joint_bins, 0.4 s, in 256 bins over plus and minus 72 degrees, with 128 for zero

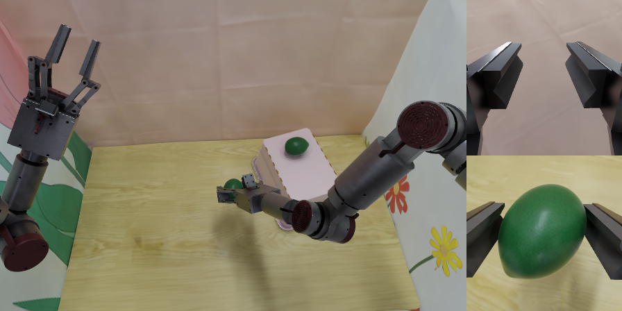R joints -2 94 126 88 21 -49 -26, 455 -3 160, 61 33 -72, 25 -94 -23, 60. L joints 159 -83 76 115 36 -127 54, 491 238 647, 59 -51 63, -21 -84 -49, 36. Camera 13 43 993, 55 -6 -83, -11 -99 0

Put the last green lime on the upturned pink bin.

139 111 120 155 126 115 146 61 128 128 128 128 128 128 128 114
